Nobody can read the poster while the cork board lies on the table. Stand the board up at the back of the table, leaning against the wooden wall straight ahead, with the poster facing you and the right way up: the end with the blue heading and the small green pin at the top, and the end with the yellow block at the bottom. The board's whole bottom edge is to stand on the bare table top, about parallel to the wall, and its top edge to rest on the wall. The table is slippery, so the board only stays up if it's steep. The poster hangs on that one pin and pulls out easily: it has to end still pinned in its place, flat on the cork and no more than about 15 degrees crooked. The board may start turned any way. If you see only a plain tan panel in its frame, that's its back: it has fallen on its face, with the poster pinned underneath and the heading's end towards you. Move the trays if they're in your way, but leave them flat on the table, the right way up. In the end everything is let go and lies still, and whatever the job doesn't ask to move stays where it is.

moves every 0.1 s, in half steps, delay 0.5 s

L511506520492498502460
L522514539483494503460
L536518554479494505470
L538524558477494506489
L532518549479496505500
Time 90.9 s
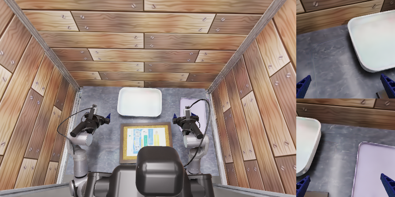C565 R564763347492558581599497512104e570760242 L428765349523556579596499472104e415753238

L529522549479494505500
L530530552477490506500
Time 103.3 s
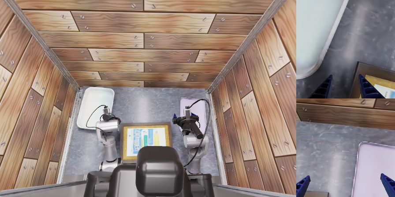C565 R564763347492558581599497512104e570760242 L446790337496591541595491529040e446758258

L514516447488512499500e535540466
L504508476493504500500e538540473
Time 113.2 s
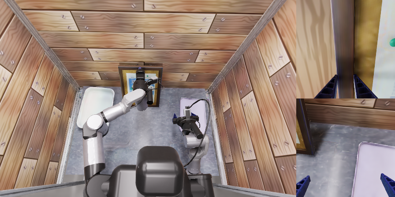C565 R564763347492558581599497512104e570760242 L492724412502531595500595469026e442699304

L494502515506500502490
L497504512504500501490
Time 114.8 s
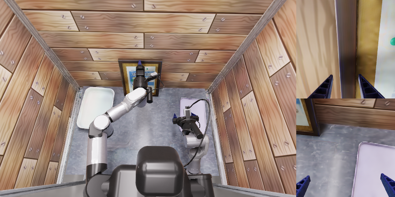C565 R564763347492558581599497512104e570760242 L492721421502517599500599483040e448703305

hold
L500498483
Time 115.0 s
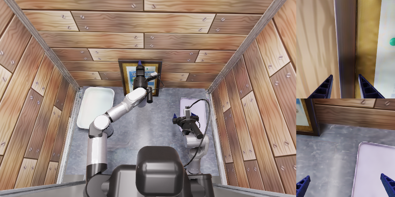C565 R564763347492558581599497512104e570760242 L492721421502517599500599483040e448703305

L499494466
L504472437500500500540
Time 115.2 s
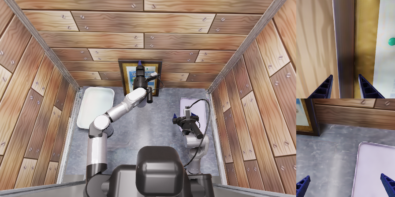C565 R564763347492558581599497512104e570760242 L491722421502517599500599483040e448703304

L505450419500500500540
L510424417501504498540
L509410424501504498531
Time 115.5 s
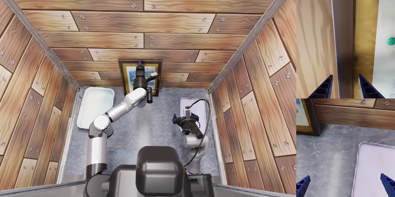C565 R564763347492558581599497512104e570760242 L491721421502517599500599483040e447703304

L508438457503502499519
L510476485503502499507
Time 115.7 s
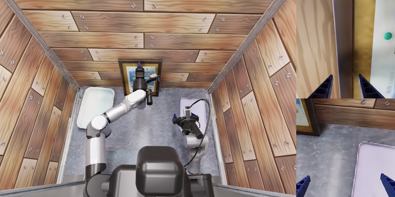C565 R564763347492558581599497512104e570760242 L490720414500518598500598482053e442702304

hold
L503498499
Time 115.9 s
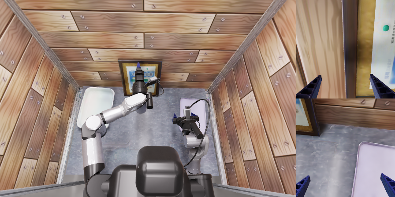C565 R564763347492558581599497512104e570760242 L490715408500518598500598482078e438700304

hold
hold
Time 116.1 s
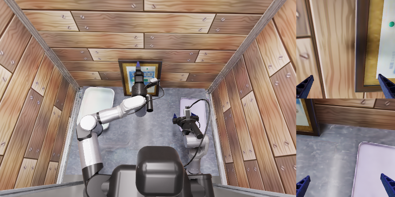C565 R564763347492558581599497512104e570760242 L491706400501517599500599483102e434696303

hold
hold
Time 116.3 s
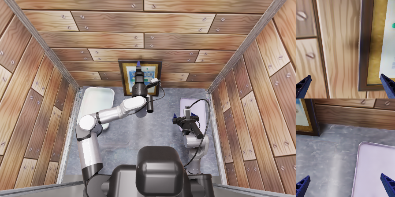C565 R564763347492558581599497512104e570760242 L491706400501517598500599483103e434696303

hold
hold
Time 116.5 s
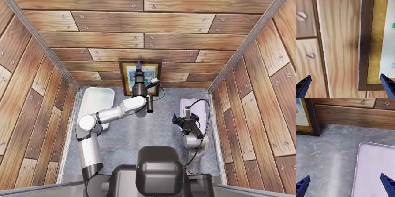C565 R564763347492558581599497512104e570760242 L491706400501517599500599483103e434696303

hold
hold
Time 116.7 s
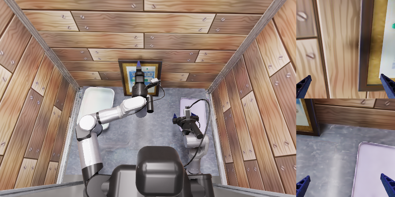C565 R564763347492558581599497512104e570760242 L491706400501517599500599483103e434696303

hold
hold
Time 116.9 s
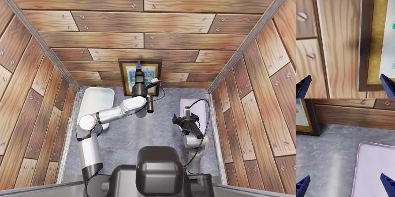C565 R564763347492558581599497512104e570760242 L491706400501517599500599483103e434696303

hold
hold
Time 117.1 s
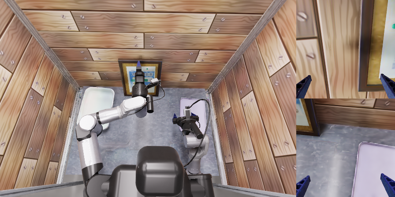C565 R564763347492558581599497512104e570760242 L491706400501517599500599483103e434696303

hold
hold
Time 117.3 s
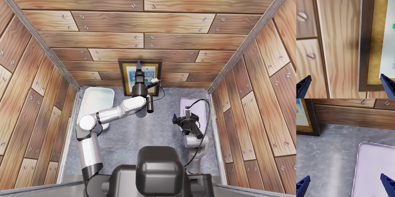C565 R564763347492558581599497512104e570760242 L491706400501517599500599483103e434696303

done
